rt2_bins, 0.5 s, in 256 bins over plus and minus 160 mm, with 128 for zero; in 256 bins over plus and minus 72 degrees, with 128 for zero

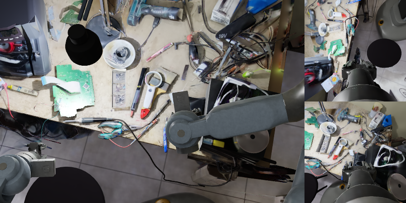R 396 -157 110, 34 -21 -92, -16 -97 17, 48. L 397 318 111, 33 -9 -94, -91 24 -34, 28. Camera 127 36 1318, 27 -7 -96, -27 -96 0

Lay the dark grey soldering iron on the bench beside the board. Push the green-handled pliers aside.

0 128 120 125 126 128 120 133 128 128 128 128 128 128 184
